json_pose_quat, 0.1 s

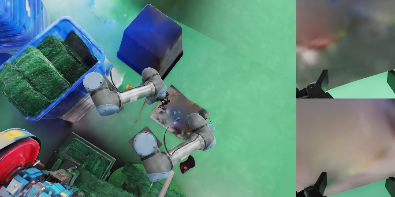R -428 -3 9, -16 3 -99, 97 -19 -16, 88. L -454 489 10, 16 -3 -99, -97 20 -17, 88. Camera -30 224 1959, -14 -16 -98, -76 64 0
{"right": {"position": [-0.428, -0.003, 0.009], "rotation": [0.062, -0.771, -0.632, 0.051], "gripper": 0.088}, "left": {"position": [-0.454, 0.489, 0.010], "rotation": [0.053, -0.629, 0.773, -0.066], "gripper": 0.088}}

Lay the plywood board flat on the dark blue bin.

{"right": {"position": [-0.433, 0.001, 0.013], "rotation": [0.068, -0.771, -0.631, 0.051], "gripper": 0.087}, "left": {"position": [-0.453, 0.485, 0.009], "rotation": [0.053, -0.630, 0.772, -0.070]}}
